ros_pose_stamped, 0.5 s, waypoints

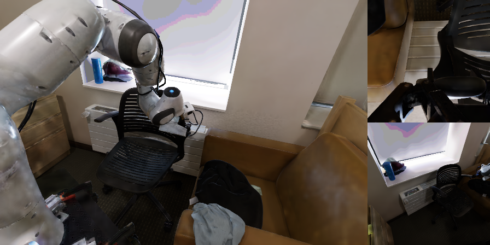R 728 120 -31, 47 17 -87, -34 94 0, 53. Camera 20 -416 523, 71 52 -48, 62 -78 8
pose: {position: {x: 0.7282, y: 0.1200, z: -0.0309}, orientation: {x: -0.168, y: 0.951, z: 0.046, w: 0.255}}
gripper: {position: 0.0526}

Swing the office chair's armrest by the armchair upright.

pose: {position: {x: 0.7643, y: 0.1346, z: 0.0493}, orientation: {x: -0.160, y: 0.980, z: 0.017, w: 0.115}}
gripper: {position: 0.0126}
